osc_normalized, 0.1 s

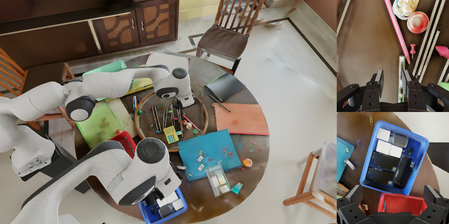R 332 -305 317, 0 0 -100, -100 -2 0, 85. L 764 -39 65, 14 -5 -99, -92 37 -15, 27. Camera 242 -466 1122, 35 38 -86, 74 -67 0

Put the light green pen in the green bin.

[0.000, 0.000, 0.000, 0.000, 0.000, 0.000, -1.00, -0.006, 0.003, -0.019, 0.002, 0.005, -0.001, 0.65]
